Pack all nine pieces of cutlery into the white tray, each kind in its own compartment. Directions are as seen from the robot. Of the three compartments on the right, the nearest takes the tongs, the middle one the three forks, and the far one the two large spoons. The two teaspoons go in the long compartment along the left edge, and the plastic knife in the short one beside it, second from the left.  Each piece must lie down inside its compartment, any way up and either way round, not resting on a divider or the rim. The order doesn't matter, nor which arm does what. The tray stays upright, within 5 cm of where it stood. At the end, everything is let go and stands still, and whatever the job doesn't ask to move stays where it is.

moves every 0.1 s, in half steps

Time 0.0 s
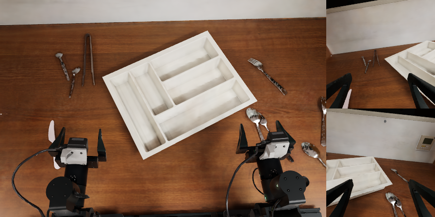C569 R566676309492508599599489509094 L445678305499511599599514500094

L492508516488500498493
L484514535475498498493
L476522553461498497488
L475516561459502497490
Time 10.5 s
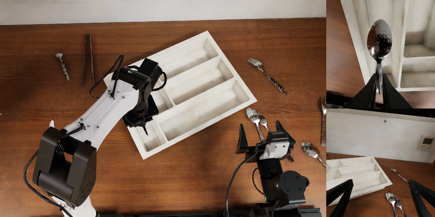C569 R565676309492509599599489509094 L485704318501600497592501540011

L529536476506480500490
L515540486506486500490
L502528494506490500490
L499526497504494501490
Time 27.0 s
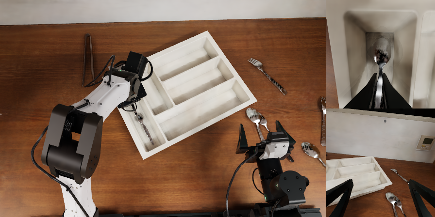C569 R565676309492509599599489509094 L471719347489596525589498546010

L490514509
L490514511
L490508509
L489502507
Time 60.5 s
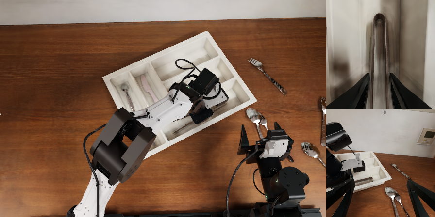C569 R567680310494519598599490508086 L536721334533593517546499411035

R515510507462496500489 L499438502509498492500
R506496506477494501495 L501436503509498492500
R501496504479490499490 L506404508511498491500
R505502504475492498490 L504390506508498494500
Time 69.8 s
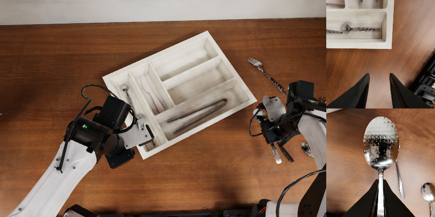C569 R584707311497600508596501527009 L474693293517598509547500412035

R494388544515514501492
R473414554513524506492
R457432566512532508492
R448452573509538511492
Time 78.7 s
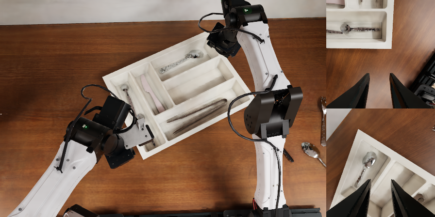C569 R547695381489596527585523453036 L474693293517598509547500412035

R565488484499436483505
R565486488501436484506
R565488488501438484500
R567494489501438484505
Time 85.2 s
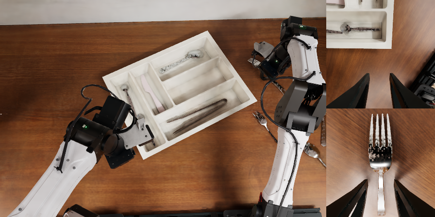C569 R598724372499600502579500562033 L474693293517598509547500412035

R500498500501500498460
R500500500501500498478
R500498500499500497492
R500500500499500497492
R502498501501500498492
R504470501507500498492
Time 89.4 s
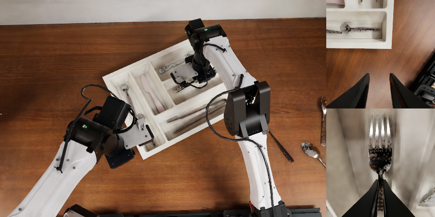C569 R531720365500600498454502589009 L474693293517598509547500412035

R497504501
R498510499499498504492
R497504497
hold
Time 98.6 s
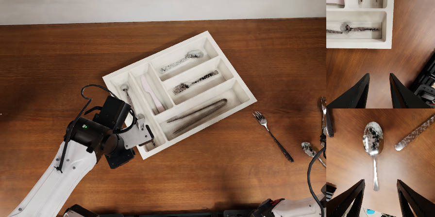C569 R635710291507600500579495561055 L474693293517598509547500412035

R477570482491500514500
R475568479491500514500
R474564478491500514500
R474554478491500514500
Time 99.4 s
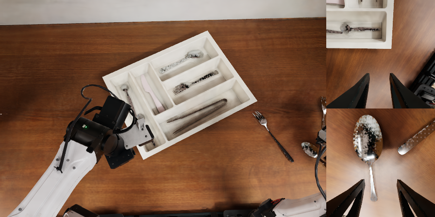C569 R637718291507600499579495561055 L474693293517598509547500412035

R474548483491500514500
R472544482491500514500
R472538482492500512500
R472534482492500512500
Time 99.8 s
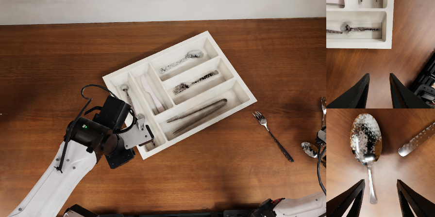C569 R637719291507600499579495561055 L474693293517598509547500412035

R470534482492500512500
R470534482492500512500
R470534482492500512500
R477526486492500510500
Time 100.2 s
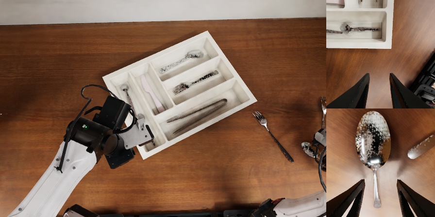C569 R635722289503600497579499561055 L474693293517598509547500412035

R487514494496500505500
R492504497
R494502498
hold
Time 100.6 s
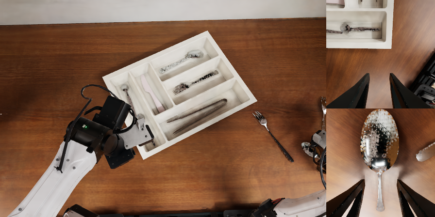C569 R634724289502600496579501561055 L474693293517598509547500412035

hold
hold
R499500502500500500460
R500500500500500500460
R500500500500500500466
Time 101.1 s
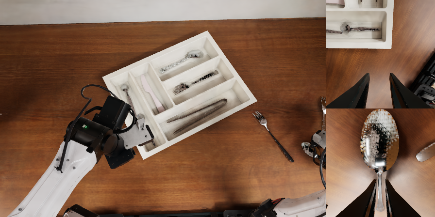C569 R634724289502600496579501561011 L474693293517598509547500412035

R500500500500500500484
R500500500500500500494
R500500500500500500494
R500500500500500500495
R504468501504500495495
R506438502508500490495
R511398506508500488494
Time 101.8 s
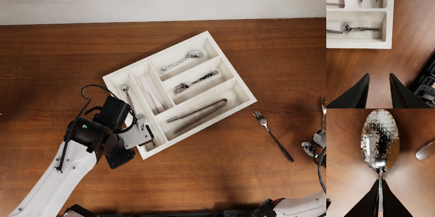C569 R632720288501600495579502561006 L474693293517598509547500412035

R515368511508500488495
R520370523509496486495
R518380534511492485495
R492406542511486487495
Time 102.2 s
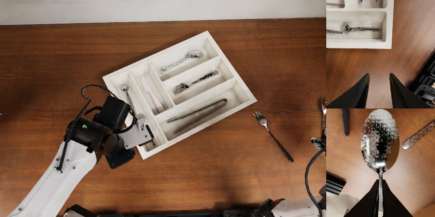C569 R632704289503600496578500562006 L474693293517598509547500412035

R471424554511480487495
R455440559511478487495
R450448559510478489495
R447458558510480489495
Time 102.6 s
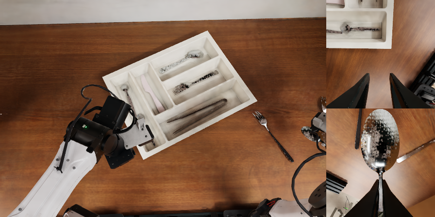C569 R623698298506600500568496573006 L474693293517598509547500412035

R442468554510480491495
R440474554509482492495
R437482550506482494494
R437486550506482496495
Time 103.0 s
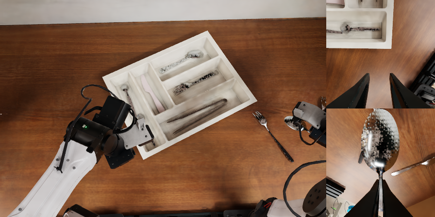C569 R612696307508600503558493582006 L474693293517598509547500412035

R438488551506482496495
R442486554506482496495
R444486559508482496495
R446486566508482494495
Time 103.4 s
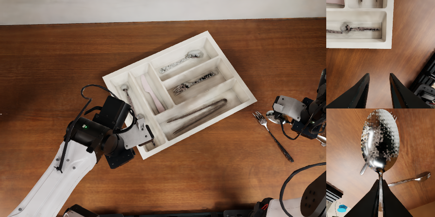C569 R600697314508600503546493588006 L474693293517598509547500412035

R447484571510482495495
R445480574510482495495
R446478573510482495495
R443480574512482496495
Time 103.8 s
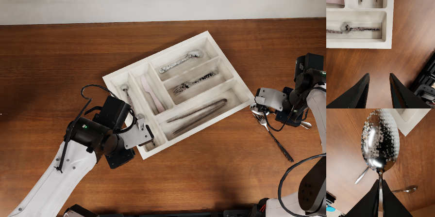C569 R590697323508600505534492594006 L474693293517598509547500412035

R442480571512482496495
R442480573512480496495
R441480575511480498495
R441480575511480498495
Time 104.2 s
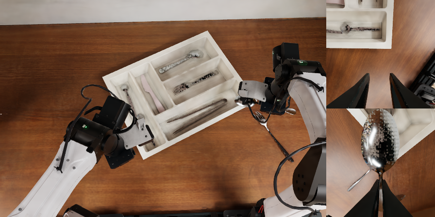C569 R579697332508599508522490597006 L474693293517598509547500412035

R439480574511480498495
R438480572511480498495
R436480571511478498495
R435482569511478498495
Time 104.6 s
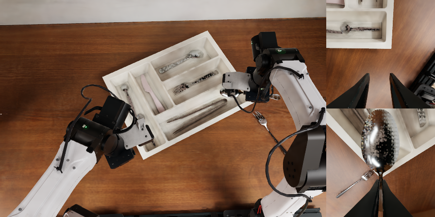C569 R568697341508599512510487599006 L474693293517598509547500412035

R435482569509478499495
R435482569509476499495
R435482569511474499495
R432482564509474499495
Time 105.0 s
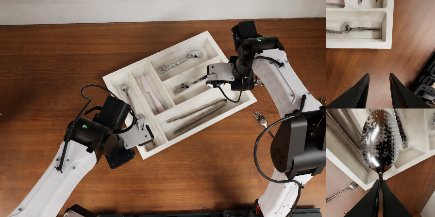C569 R557697352506598516498484599006 L474693293517598509547500412035

R433482562509474499495
R432482564511474499495
R433484562511472499495
R431484561509472499495
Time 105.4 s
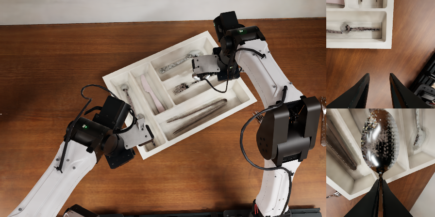C569 R546697361504598520485481597006 L474693293517598509547500412035

R429484560508472501495
R428486562508472501495
R428486562510472501495
R428490562514472503495
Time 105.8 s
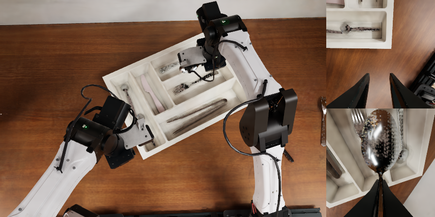C569 R536697371502597523473478594006 L474693293517598509547500412035

R427496560518472504495
R429506554515472505495
R430514552515472505495
R439532543511476506495
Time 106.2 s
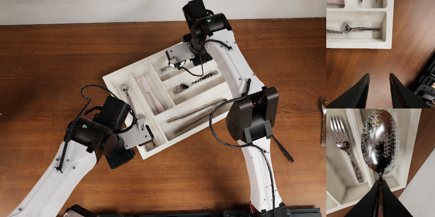C569 R526701379498596529462472588006 L474693293517598509547500412035

R451544534509480505495
R465530522507486504495
R477526513501490503495
R484532505497492503495
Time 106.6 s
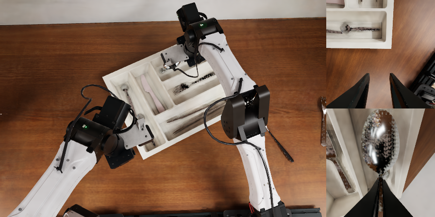C569 R522708382496595531457471586006 L474693293517598509547500412035

R485538506495494503495
R485530506497494503495
R486514510499494504495
R488502511503494505495
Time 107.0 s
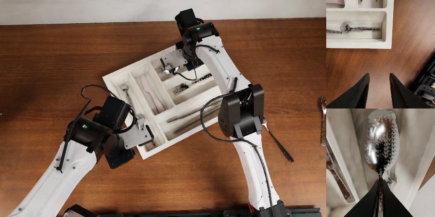C569 R522715381497596527456475586006 L474693293517598509547500412035

R490500509503496505495
R494502506
R497508503499496502495
R499514502
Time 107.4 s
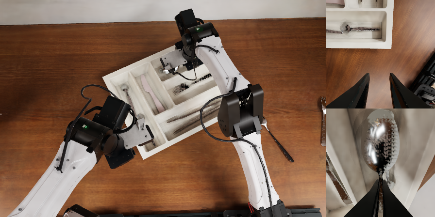C569 R522715382497596528456474586006 L474693293517598509547500412035

R497512501
R496512501
R496512501
R496512501
R496512501
R496512501
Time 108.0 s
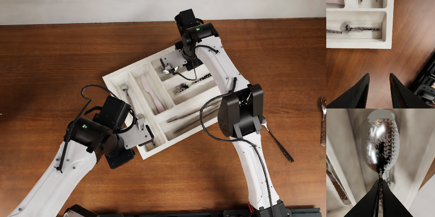C569 R522716382497596527455474586006 L474693293517598509547500412035

R496510499
R496504499
hold
hold
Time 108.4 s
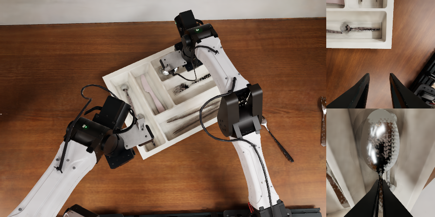C569 R521717382496596527454474585006 L474693293517598509547500412035

hold
hold
hold
R502500501500500500515
R502500501500500500515
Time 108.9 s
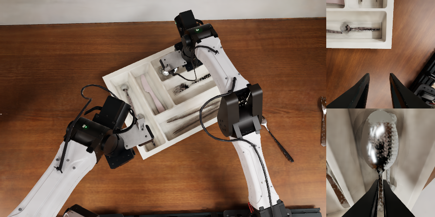C569 R521717382495596527454474585014 L474693293517598509547500412035

R500500500500500500511
hold
hold
hold
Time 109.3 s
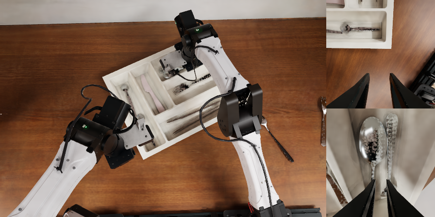C569 R521717382495596527454474585019 L474693293517598509547500412035

R499468502508500503500
R499438502515500505500
R503400499515504507500
R501348504518506508500
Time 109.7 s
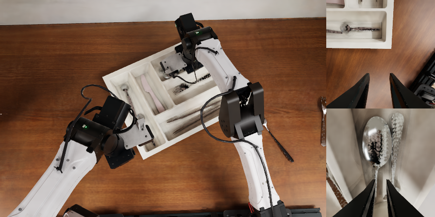C569 R522717381495596526454475585019 L474693293517598509547500412035

R499358510518506508500
R516370510518516508500
R535384495511526506500
R560398484505536504500
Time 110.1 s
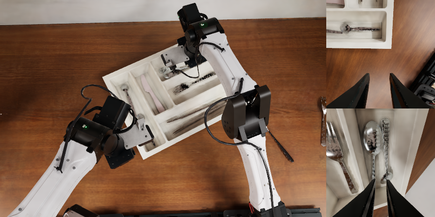C569 R523706379495596528459473587019 L474693293517598509547500412035

R577404484505544504500
R587418479503550503506
R592436470500552500506
R592452465498554499506
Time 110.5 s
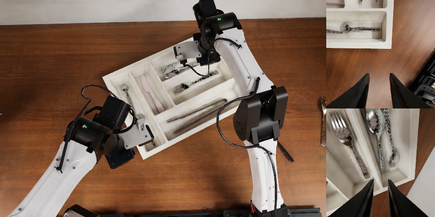C569 R535699376499597526479475595025 L474693293517598509547500412035

R592458464498554499500
R593456462498554499500
R592454464500554500500
R592452464502552501500
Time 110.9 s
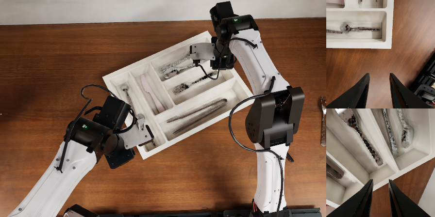C569 R548699370505598519504480598027 L474693293517598509547500412035

R591454463502552501500
R589456460500552500507
R589458462500552500507
R587460462500552500505
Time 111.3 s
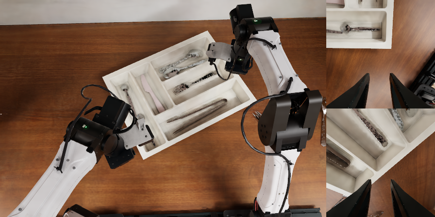C569 R561699365508599514528485595034 L474693293517598509547500412035

R587460460500552500500
R587460460500552500500
R587460460502552501500
R586462459502550501505
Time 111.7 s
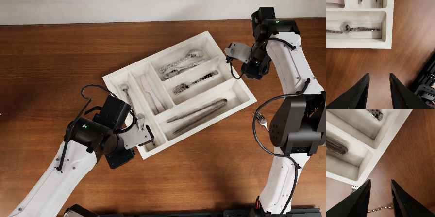C569 R575698359510599507551489586036 L474693293517598509547500412035

R584464457502550501505
R582466458502550501505
R582468458502550501500
R582470458504550501500
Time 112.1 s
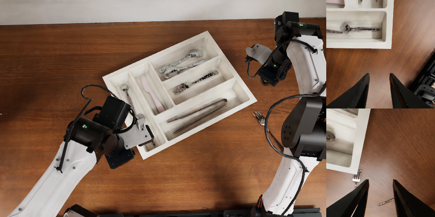C569 R588699353510599502570491571041 L474693293517598509547500412035

R580474457504550501500
R578474457503550503500
R573476459505548504500
R572478461505548504500
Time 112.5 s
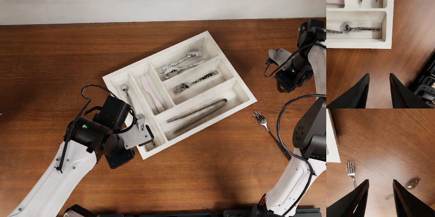C569 R602700347508600498585494552041 L474693293517598509547500412035

R570480460507548504500
R572480461507550504500
R571482458505550504500
R573480465508548503500
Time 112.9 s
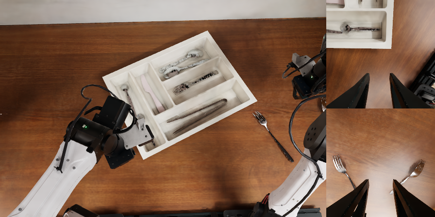C569 R614701341505600496596496529041 L474693293517598509547500412035

R571484465508548503500
R571488465507548504500
R571494465505548504500
R548492478505534504500
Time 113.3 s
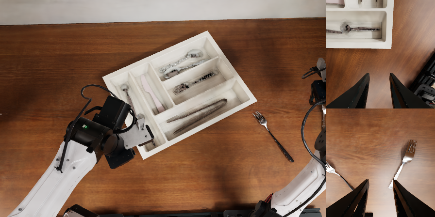C569 R626701334502600497600498506041 L474693293517598509547500412035

R544496483504532501500
R542498489504528501500
R547498486504530501500
R538492494504522499500
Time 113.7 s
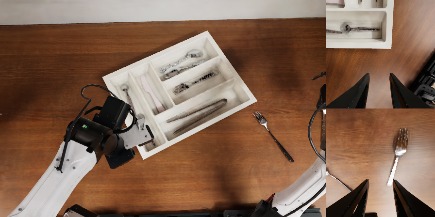C569 R632704331500600496600500492041 L474693293517598509547500412035

R535488497504516499500
R532486500507512498500
R532488498505510497500
R529488495504510499500
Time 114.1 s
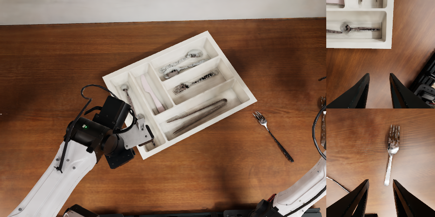C569 R636704329499600497599501488041 L474693293517598509547500412035

R528488499504508499500
R525488500503508499500
R526486498503508497500
R523488499503508497500
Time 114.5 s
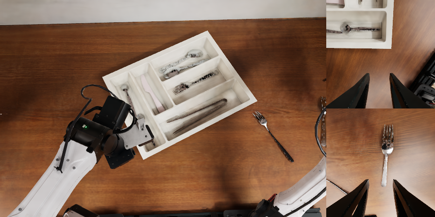C569 R638705329499600498599501485041 L474693293517598509547500412035

R520486498503506497500
R515486501503504497500
R512484502
R510486501
R510486501
R510486501
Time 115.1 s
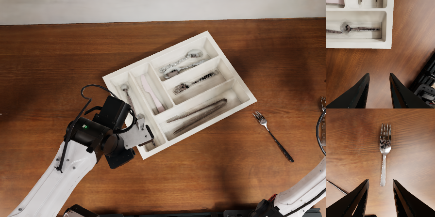C569 R640704329499600498599501484041 L474693293517598509547500412035

R509486503
R508490503
R502494501
hold
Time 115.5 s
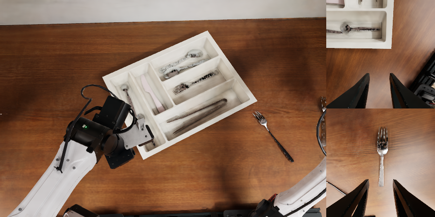C569 R641703329500600499599500483041 L474693293517598509547500412035

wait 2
R499516496
R501534492500504500500
R497560484
R492572478497506503500
R490558480497504503500
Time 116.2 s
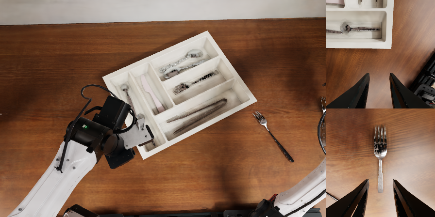C569 R641711328501600500598499481041 L474693293517598509547500412035

R491550484497502503500
R491548489
R491550489
R488550485494502504500
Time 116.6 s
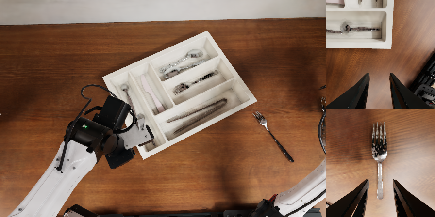C569 R642715328502600501598499480041 L474693293517598509547500412035

R488546485494502506500
R489544488494502506500
R491542490494500504500
R492540493
